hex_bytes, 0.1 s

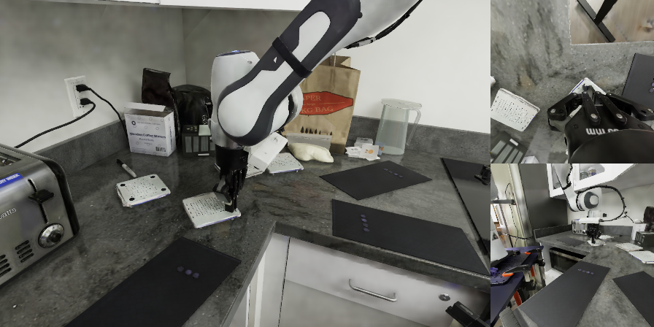R -21 409 572, 0 100 1, -41 1 -91, 11. Camera 447, 1 46 89, 100 -3 0

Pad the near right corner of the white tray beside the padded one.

805803800800800800FFF
